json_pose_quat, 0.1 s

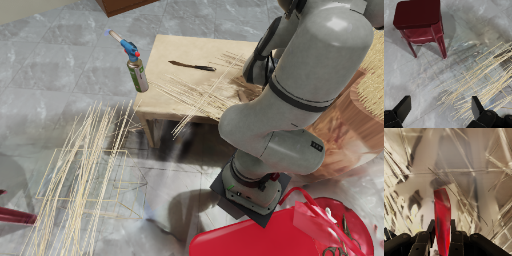R 94 -656 435, 1 0 -100, -35 -94 0, 24. L 347 368 801, 48 0 -88, 0 -100 0, 88. Camera 5 -2 1219, 31 -40 -86, -79 -61 0
{"right": {"position": [0.094, -0.656, 0.435], "rotation": [0.001, 0.984, -0.177, 0.003], "gripper": 0.024}, "left": {"position": [0.347, 0.368, 0.801], "rotation": [0.000, 0.968, -0.001, 0.249], "gripper": 0.088}}

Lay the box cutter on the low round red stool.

{"right": {"position": [0.088, -0.654, 0.466], "rotation": [-0.001, 0.984, -0.177, 0.003], "gripper": 0.000}}
